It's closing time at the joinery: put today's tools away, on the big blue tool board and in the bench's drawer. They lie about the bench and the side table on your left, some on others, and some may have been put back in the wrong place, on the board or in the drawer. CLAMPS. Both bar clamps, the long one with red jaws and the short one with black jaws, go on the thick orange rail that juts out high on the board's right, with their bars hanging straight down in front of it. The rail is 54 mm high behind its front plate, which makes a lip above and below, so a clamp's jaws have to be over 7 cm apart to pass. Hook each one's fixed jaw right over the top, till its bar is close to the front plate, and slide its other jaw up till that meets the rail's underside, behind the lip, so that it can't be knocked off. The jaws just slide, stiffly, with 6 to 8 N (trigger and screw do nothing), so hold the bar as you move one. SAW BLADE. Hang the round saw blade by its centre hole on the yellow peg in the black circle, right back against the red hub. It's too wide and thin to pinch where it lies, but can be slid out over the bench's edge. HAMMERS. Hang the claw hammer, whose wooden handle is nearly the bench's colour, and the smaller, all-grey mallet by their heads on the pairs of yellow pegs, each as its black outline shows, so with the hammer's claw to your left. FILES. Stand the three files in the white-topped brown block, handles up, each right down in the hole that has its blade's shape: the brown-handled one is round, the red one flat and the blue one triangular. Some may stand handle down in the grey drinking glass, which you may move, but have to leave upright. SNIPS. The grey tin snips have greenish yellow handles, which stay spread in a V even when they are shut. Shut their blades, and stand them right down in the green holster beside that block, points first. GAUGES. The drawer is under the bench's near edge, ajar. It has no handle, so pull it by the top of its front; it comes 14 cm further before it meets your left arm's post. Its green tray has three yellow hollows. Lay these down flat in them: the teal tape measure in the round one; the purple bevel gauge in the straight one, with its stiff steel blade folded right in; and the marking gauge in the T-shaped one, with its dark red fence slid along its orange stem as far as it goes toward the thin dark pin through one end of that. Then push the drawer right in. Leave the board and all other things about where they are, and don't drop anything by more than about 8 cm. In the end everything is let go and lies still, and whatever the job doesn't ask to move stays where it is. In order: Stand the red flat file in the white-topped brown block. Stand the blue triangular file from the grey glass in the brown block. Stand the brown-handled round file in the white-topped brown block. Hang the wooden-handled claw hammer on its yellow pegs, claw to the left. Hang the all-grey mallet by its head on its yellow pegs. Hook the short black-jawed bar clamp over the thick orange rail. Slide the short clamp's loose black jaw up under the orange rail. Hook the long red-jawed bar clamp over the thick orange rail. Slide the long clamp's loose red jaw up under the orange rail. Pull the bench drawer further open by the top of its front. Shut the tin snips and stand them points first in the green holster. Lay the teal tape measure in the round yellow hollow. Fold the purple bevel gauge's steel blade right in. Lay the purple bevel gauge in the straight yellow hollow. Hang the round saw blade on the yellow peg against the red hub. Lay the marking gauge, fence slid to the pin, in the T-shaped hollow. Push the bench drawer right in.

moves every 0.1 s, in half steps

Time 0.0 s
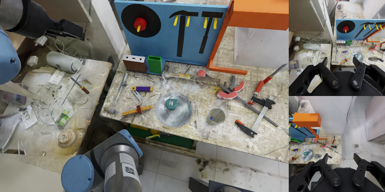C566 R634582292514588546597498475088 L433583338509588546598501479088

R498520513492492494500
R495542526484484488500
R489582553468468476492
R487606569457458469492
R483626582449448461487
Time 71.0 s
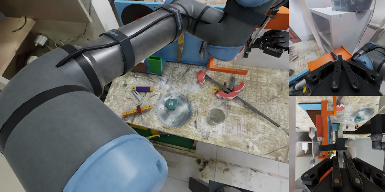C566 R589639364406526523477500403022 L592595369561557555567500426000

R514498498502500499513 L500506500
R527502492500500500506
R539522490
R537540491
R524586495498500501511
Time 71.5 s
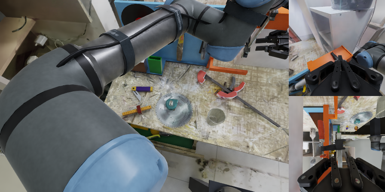C566 R595643363406525523477501403032 L592596369561557555567500426000

R512616498498500501511
R492618502498500501514
R480592502
R462550505
R454528508
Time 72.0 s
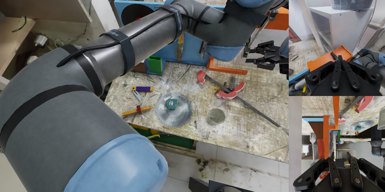C566 R591661365406525523476501403046 L592596369561557555567500426000

R466504504498498501481
R482492501498500499481
R496486499498500499480
R498486499498500501495
R499474498
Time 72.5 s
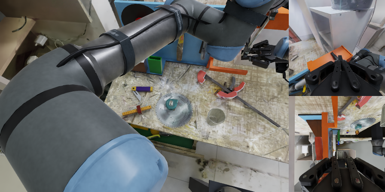C566 R588659365406526523476500403026 L592596369561557555567500426000

R500458500
R502448499
R502450499
R502454499
R502460501
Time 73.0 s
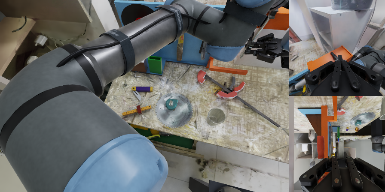C566 R588649365406525523477500403026 L592596369561557555567500426000

R502466501
R502470501
R502474499
R502478499
R502482499
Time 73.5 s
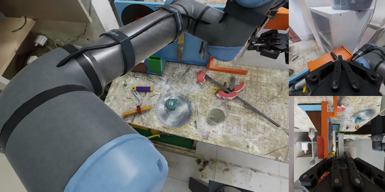C566 R588642365406525523477500403026 L592596369561557555567500426000

R502484499
R502490499
R502494501
R501496502
R501496502
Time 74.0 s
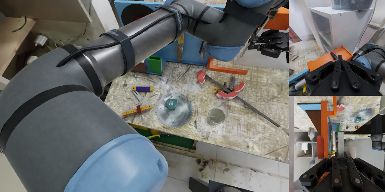C566 R588641365406526522477499403026 L592596369561557555567500426000

R501496502
R501496502
R501496502
R501496502
R501496502
R501496502
R501496502
R501496502
R501496502
R501506502 L500494500
R501516502 L500484500
R520516498 L488468487500496500500
R539514490 L478452475499494498500
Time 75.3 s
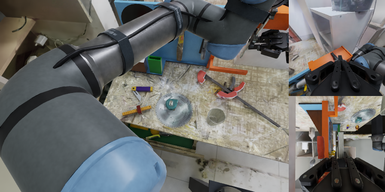C566 R590642365406525523476500403026 L591593368560558555568500426000

R569514467498496501500 L446484472486466494500
R584516446499494502500 L423524479472440490500
R585520414499488504506 L407554484465420488500
R573522395500484508506 L408556486467422487500
R563524383500480508509 L412566487465422488500
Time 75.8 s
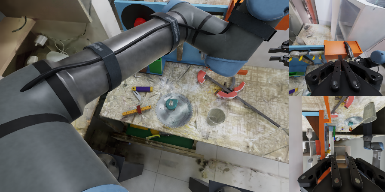C566 R606644349404522516484500401032 L573601364534568565593481470000

R563524383501480510500 L416574484465422488500
R555522398500482508506 L434598480466424489514
R547518413500486508500 L447616476466428491500
R532514438499490504500 L474638475469440495506
R524512453499492504500 L491646471474448495494
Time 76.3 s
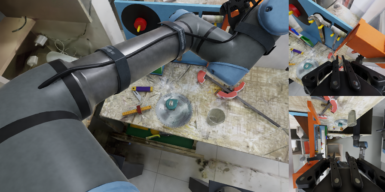C566 R617647330402517505495501400038 L561627359504583555592475530011

R511510476 L515648473479462498500
R507508488 L523648472481468499500
R501506496 L534646473484478501509
R501506496 L540644473485480500509
R501508496 L543642475485482500513
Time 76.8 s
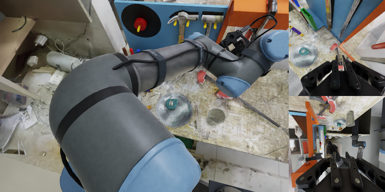C566 R618647328401516504496501400038 L567661352493590542583482553017

R501508496 L543642475485480500505
R499506496 L541644475486482502509
R499502498 L543644475486482502500
L539628478488484502508
L534614479487484500500
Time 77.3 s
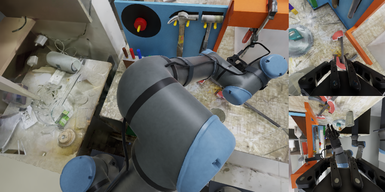C566 R618648328401516504496500400038 L576693346486594530574489566029

L523580485492490500505
L517558488494492500500
L511524495
L506510500
hold
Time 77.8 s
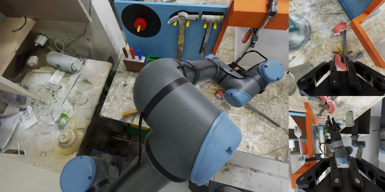C566 R618648328401515504496500400038 L578703345485595526571492570032

hold
L499510519
L496522537504502499500
L491540561506502500500
L488550572508502500500
L493550559
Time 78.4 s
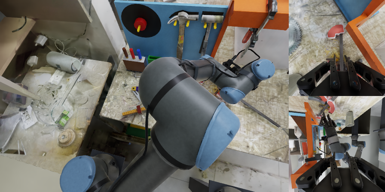C566 R618648328401515504496500400038 L577710355486594530572489569032

L498542536
L503532516
L502530512
L502516506
L501506504
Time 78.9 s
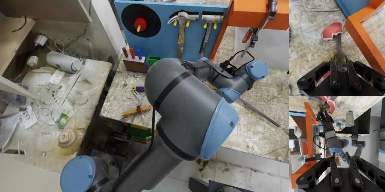C566 R618648328401515504496500400038 L577717358486594530572489568032

hold
hold
hold
L499500502500500500468
L499500502500500500468
L501500502500500500471
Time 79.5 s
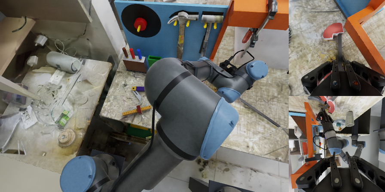C566 R618648328401515504496500400038 L577717359486594530572489568016

L500500500500500500485
L499484490500500500485
L496468478500500500484
L488446447
L483436424
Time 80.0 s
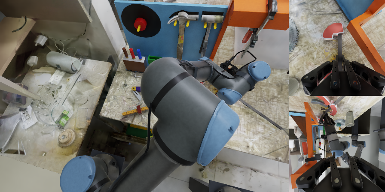C566 R618648328401515504496500400038 L576711353485594530572489569016

L483436415
L487438429
L492450454
L496458472
L499476490
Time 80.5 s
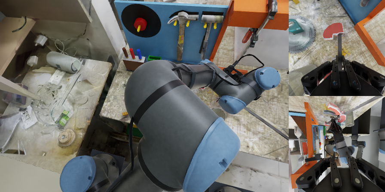C566 R618648328401515504496500400038 L573700340486594530572489569016

L498488494
L500496500
L502496499
L502494501
L502494501
L502496499
hold
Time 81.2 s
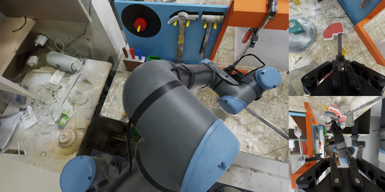C566 R618648328401515504496500400038 L573699340486594530572489569016

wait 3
L504478499513506496490
L510454497525514494490
L517414493547526488490
L522390489561534486490
L525372486570538483490
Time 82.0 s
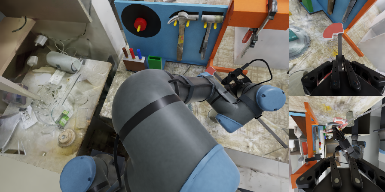C566 R618648328401515504496500400038 L577683339501581559580464548016

L527370486572538483490
L525370486570538483490
L525374484570538483490
L523384485566540484490
L523388485564542485490
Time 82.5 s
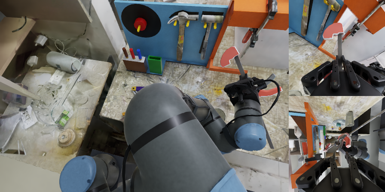C566 R618648328401515504496500400038 L583652336533535588579439494016

L523396485563544487490
L521404487562544490490
L520416490558548491490
L520422490555550494490
L516436491549552498490
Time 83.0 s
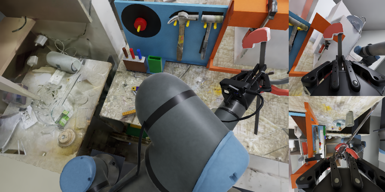C566 R618648328401515504496500400038 L588630333567491574561449439016

L516446489546552501490
L510460493543554504490
L510470493540556507490
R480500502 L509478495538556509490
R457498504 L509482495536556510490
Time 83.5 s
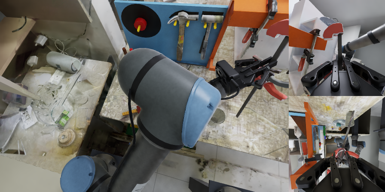C566 R616648328401515504496500400038 L591621331592476532527477406016

R429496507 L507484496534554511490
R417494508 L505486496533552511490
R427494507 L506490498526540509490
R447494505 L504496499521530506490
R475496501 L502502499509514503490
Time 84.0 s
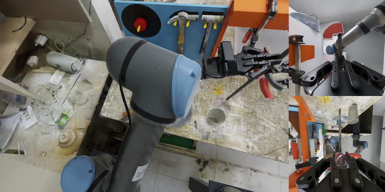C566 R602648329401515504496500400038 L592617329598479495495499400016

R487498500 L499504502502506501490
R498498501 L499506502
L499504502
L499506502
L499504502
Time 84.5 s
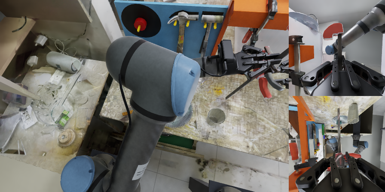C566 R601648329401515504496500400038 L592617330598479494493500400016

L500504500
hold
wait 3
R484504501500496500500
R467510502500494500500
R444518502502490501500
